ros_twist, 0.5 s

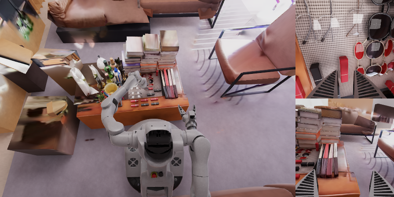R 342 -277 203, 93 -4 -36, -3 -100 4, 119. L 627 46 53, 23 -33 -92, 97 6 22, 34. Camera -192 44 1383, 46 0 -89, -2 -100 -1

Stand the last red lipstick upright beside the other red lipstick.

right_twist: {linear: {x: 0.000, y: 0.000, z: 0.000}, angular: {x: 0.00, y: 0.00, z: 0.00}}
right_gripper: {position: 0.118}
left_twist: {linear: {x: 0.001, y: -0.002, z: -0.043}, angular: {x: 0.00, y: 0.00, z: 0.00}}
left_gripper: {position: 0.036}
